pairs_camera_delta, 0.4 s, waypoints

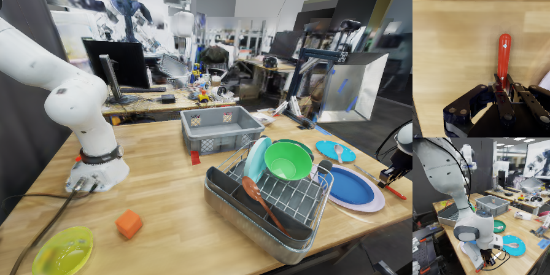R 730 192 678, -2 84 55, -96 13 -24, 14. Camera 527, 3 -84 -55

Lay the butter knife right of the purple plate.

position x=-2 y=-2 z=+0 rotation rx=+0.0 ry=+0.1 rz=+0.1 grip=-13
